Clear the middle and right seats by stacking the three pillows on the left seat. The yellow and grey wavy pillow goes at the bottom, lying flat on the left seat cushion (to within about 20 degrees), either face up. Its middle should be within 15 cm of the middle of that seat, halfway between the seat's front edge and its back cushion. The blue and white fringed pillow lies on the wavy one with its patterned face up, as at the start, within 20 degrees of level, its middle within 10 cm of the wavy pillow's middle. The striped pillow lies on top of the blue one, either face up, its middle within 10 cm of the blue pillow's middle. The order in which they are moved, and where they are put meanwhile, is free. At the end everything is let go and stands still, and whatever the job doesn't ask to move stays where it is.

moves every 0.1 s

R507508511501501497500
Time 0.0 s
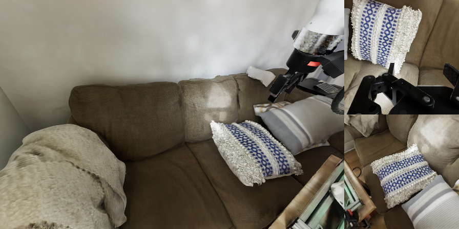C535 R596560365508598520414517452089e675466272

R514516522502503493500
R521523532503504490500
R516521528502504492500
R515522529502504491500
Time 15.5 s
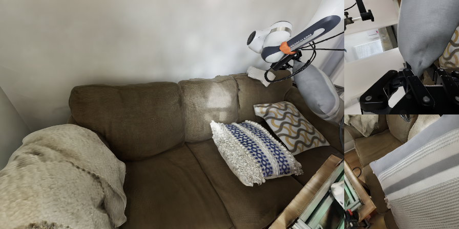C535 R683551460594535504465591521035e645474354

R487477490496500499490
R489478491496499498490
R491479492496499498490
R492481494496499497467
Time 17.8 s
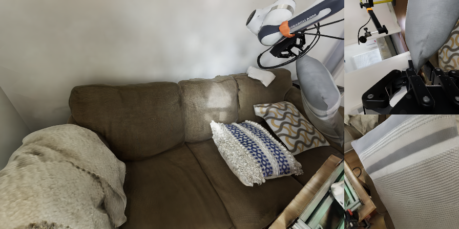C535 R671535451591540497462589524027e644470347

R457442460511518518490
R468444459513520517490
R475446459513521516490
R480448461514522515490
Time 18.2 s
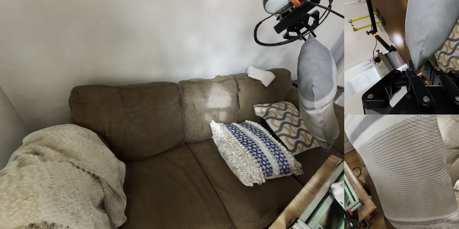C535 R660513436582556484455578543027e646465338

R480449462515522515490
R479450463515522515490
R478450463515522515490
R478450464515522516490
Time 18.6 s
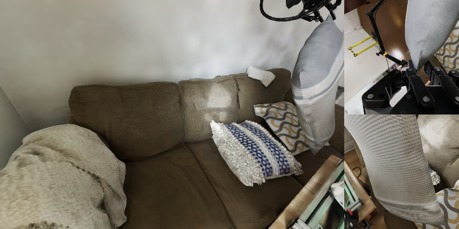C535 R657496422571567476459566562027e648462332

R477450465516522516490
R476455469516522515490
R474459472515523514490
R471472479513525511490
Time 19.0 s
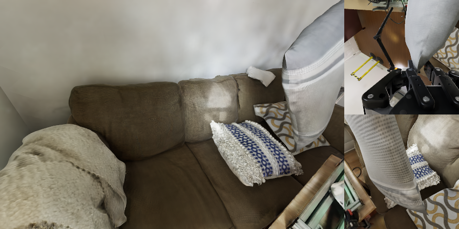C535 R654481409557577471468553579027e650461328

R468484486511526510490
R465498495509527507490
R463508501507528505490
R461514506506529504490
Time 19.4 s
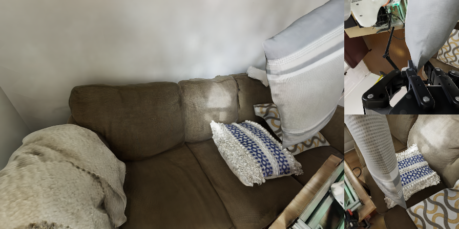C535 R648478402546581463489546588027e649461330

R461517507505529504490
R461516507505529504490
R461514505505530504490
R461513504505530504490
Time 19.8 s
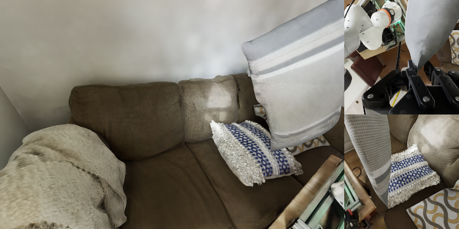C535 R640483401535582454514544589027e648463335

R461513504504530504490
R461515507502529506490
R460516511499529508490
R460519517495528512490
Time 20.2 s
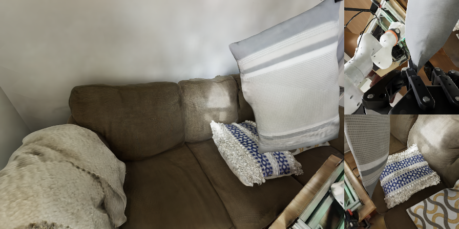C535 R631488400520582446535545582027e649465338

R460521522493527514490
R460523527491525516490
R459523530490525516490
R458523532491524517490
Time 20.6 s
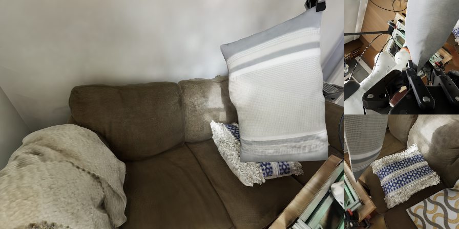C535 R623495404497576435546559566027e650468345

R457522533491524517490
R457521532490525517490
R457520529489525518490
R457518528489526518490
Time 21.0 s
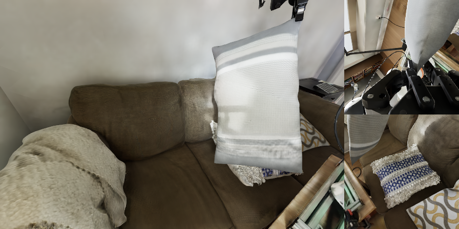C535 R615503411475566429549572550027e651471351

R457517527488526519490
R457516528488527519490
R457514529488527520490
R457513532489528521490
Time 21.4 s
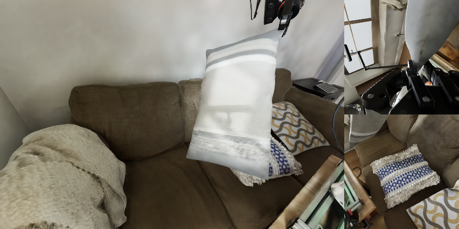C535 R607511415456555429547582534027e653472352

R457512534489528522490
R458511537490528523490
R459509539490528524490
R460508542491528525490
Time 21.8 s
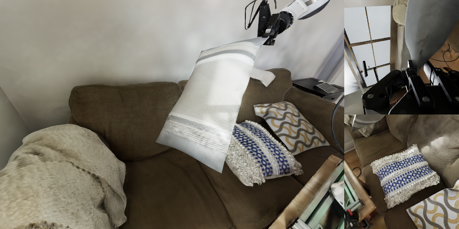C535 R596520423433537436536592516027e654473353

R462507544491528525490
R464507546492528526490
R465507547493528526490
R467508548493527526490
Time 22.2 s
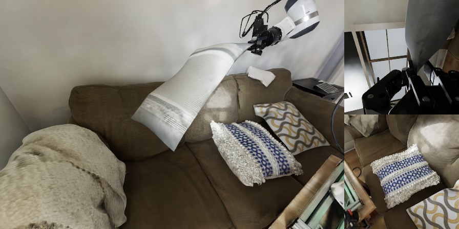C535 R586527431416519449520598504027e653474355

R468509549494526525490
R475504544495523521490
R478507545496520519490
R480509546496518517490e493519520
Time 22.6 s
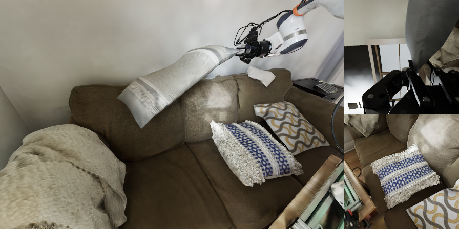C535 R578534437408505460506600498027e652477359

R479512549497517517490e492525525
R483508545498515514490
R482512545499513513490
R481514547499511512490
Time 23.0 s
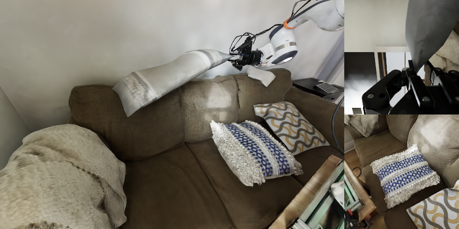C535 R573543443406495468496600496027e650484365

R479517551500510512490
R482511547500510511490
R482514548500510511490
R481516550500510511490
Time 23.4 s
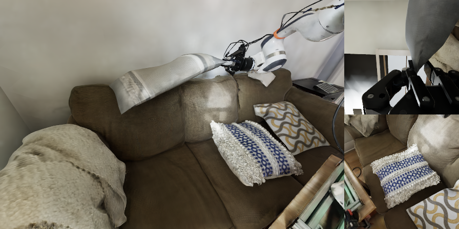C535 R568550447405490469491600496027e648491371

R480518552500510511490
R482515549500509510490
R483515547500509510490
R484514545500509509490
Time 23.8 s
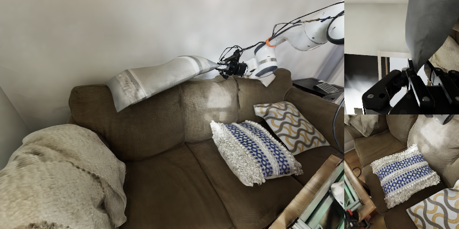C535 R563558453406485470485599497027e646501377

R485513544499509508490
R486512542499510507490
R485510539499510507490
R487508537499509506490
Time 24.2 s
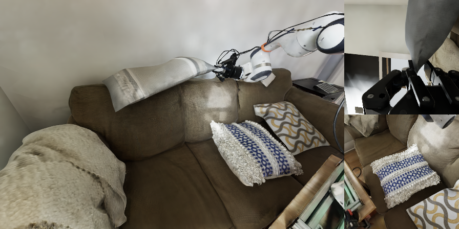C535 R561562456406482471482598497027e645507380

R489506537499510505490
R491505536499510505490
R491504536499510505490
R491505536498510505490
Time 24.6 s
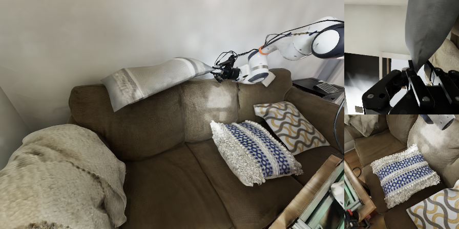C535 R559565458406480471480598498027e644512381

R492503535498510504490
R494502533498510504490
R495499532498510503490
R496498531498510503490
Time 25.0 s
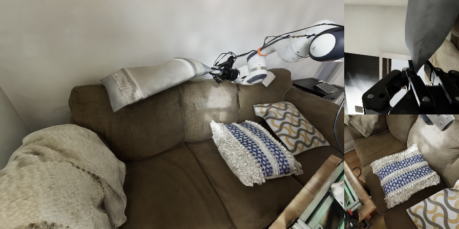C535 R558566459407479471479598498027e644514382

R496497530498510503490
R496497530498510503490
R496497527498509503490
R498497521498506503490
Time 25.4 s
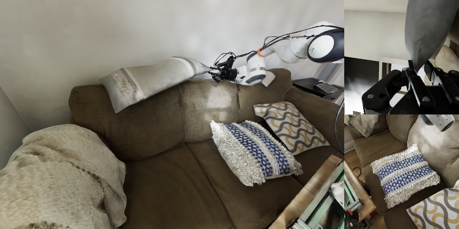C535 R557566464405478477478597499027e644516382

R499496513498504502490
R501495507498502502490
R501495503
R502495500
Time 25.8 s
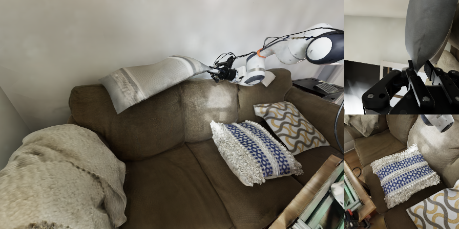C535 R557566467405477480476597499027e644517383

R502496498
R502497498
R502497497
R502497497
R497507502500506499490
R492516506501513497490
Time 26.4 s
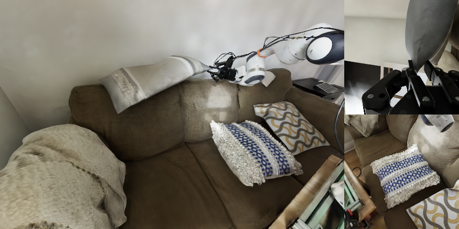C535 R557566467405476480476597499027e644517383

R490528508502516496490
R489535505504516495490
R489535501504514494490
R490533497504510493490
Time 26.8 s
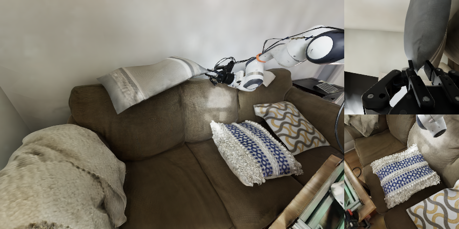C535 R555572472403475494475597501027e643517383

R492530494504506493490
R492528493504503493490
R493527493504502493490
R492528493503501493490
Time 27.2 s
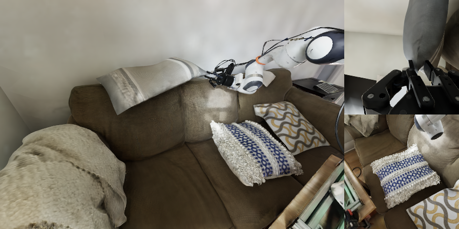C535 R555576472403475498475597502026e643517383

R492529493503501493490
R492530493503501493490
R492530493504501493490
R491528493504500493490
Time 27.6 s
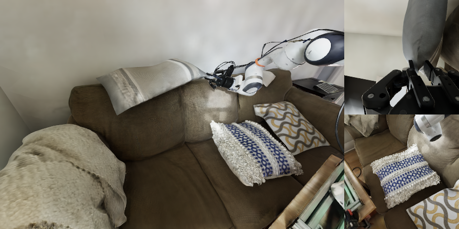C535 R555578472403475499475597502025e643518383

R491525493504500493490
R491522493504500493490
R491520494504499493490
R491519494504499493490
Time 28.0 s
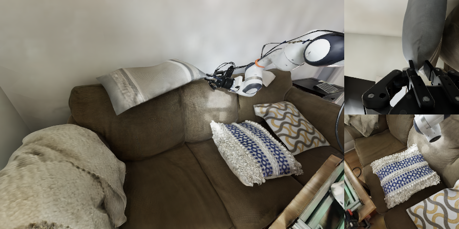C535 R556580472403475499475597503025e643519383

R491519494504499493490
R491518493503499493490
R491517493503499494490
R491516493503499494490
R491516493503499494490
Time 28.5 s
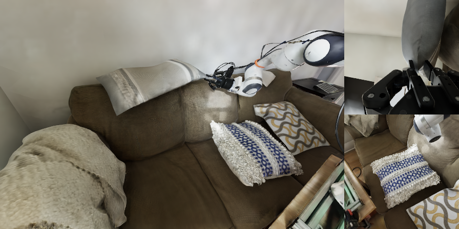C535 R555580472403476500476597503024e643519383

R491516493503499494538
R491516493503499494538
R492516493502498494537
R495513493502498495528
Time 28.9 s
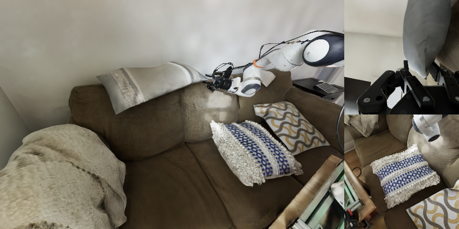C535 R552583471402479499479598505048e641519383

R501508496501498496519
R506504499501499498509
R507501501
R506499502
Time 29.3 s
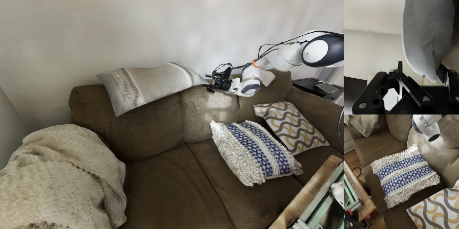C535 R552585470402482498481598506062e640519383

R505498502
R504498501
R503498501
R503498500
R502498500
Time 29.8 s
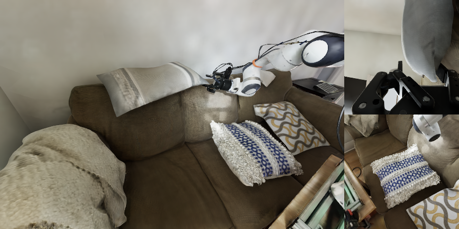C535 R553585470402482498482598506062e640519383

R502498500
R501498500
R501498499
R500498499
R500498499
R500498499
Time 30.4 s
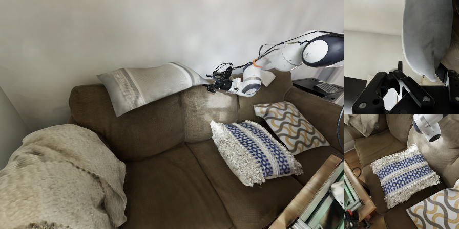C535 R553585470402482498482598506062e641519383

hold
hold
hold
hold
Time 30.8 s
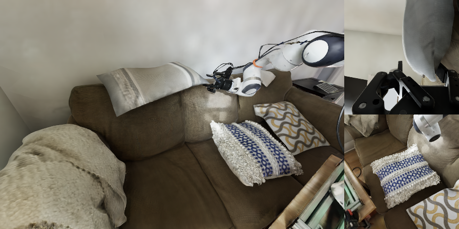C535 R553584470402481498481598506062e641519383

R515499500499500500527
R530499500499500500527
R543498501499500500524
R540499501499501499514
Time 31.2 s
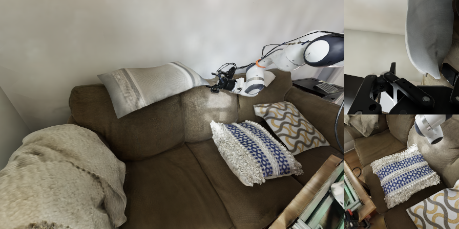C535 R559584471402480497480598506085e644519383

R541497496499500496500
R540494491500500492500
R541491487500499489500
R529490488500500491500
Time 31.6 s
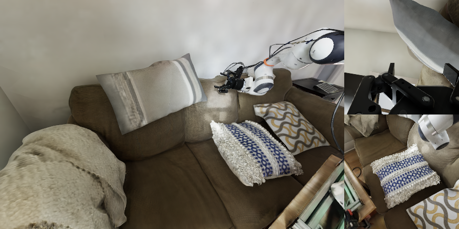C535 R574583471401484496484599506089e649515383

R527486482500499486500
R527485476500499482500
R523486476500499482500
R525483474500500478500
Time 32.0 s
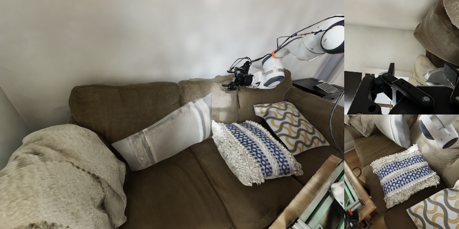C535 R583579466400497492496600507089e651505379

R526484472501500475500
R518488476501501478500
R520485475501501478500
R523485473501501476500e498446458
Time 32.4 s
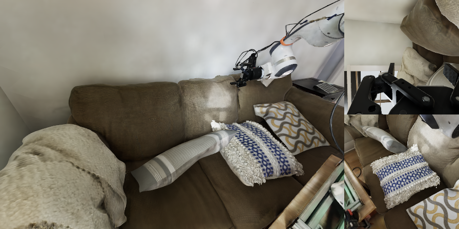C535 R591574460402517488516598508089e651492372

R519490477501501480500
R522486476502501479500
R526485474503501477500
R520489479503501481500
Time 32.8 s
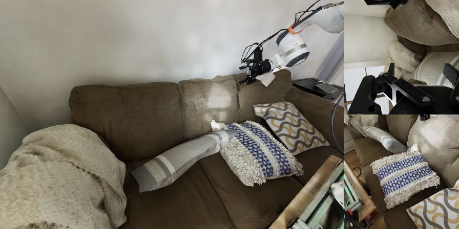C535 R598571455407534486533594509089e651483365

R522484477503501480500
R525483475503500478500
R520487479503501481500
R522484479504499481500
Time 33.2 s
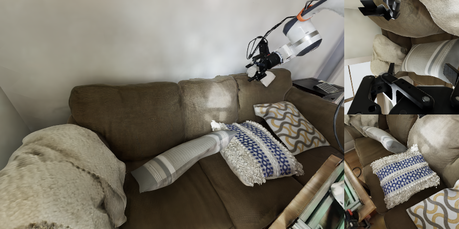C535 R607566448417554483552584512089e652474354

R525484476505497479500
R527487478508493479500
R525487481511489481500
R520492487513485486500
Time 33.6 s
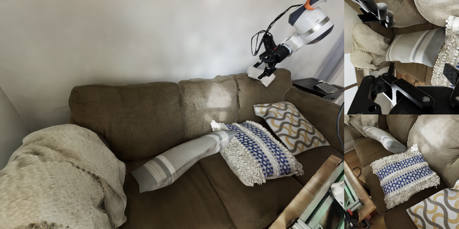C535 R616562442432570478566571523089e653468347

R515498491514482490500
R512503496516478493500
R511505499516476494500
R511504502516475495500
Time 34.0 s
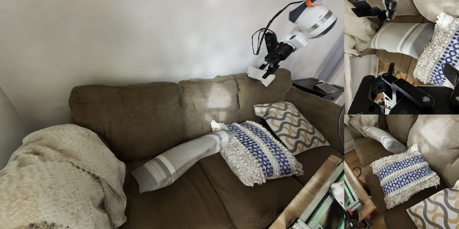C535 R621563439442578474566563541089e653467345

R510503503516475495500
R509502504515474495500
R509503504515474495500
R508503504515474495500
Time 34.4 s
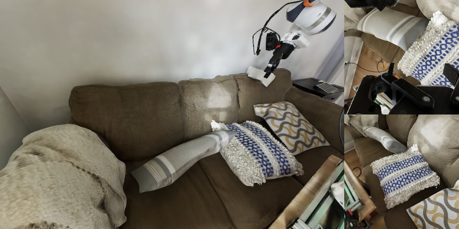C535 R626564438454584471557553563089e653467345

R508503504515474495500
R508503504516473496500
R507502504516473496500
R507501503516473496500
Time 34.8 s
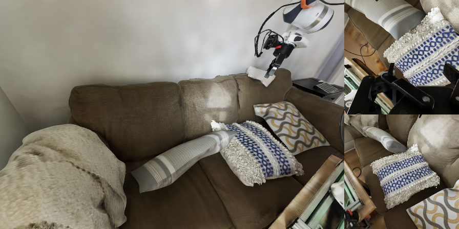C535 R631566438468590471539540583089e652467344

R507500502516473496500
R507500500516473496500
R506501497515473497500
R506502496515473497500
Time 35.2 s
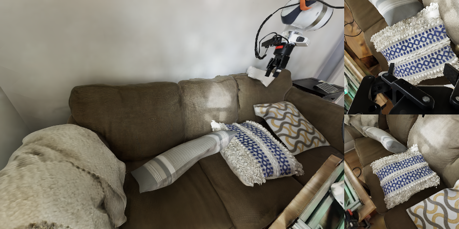C535 R636567439481595476518528594089e652466342

R506502495515473497500
R507502495515473497500
R506502494515473497500
R506501493515472497500
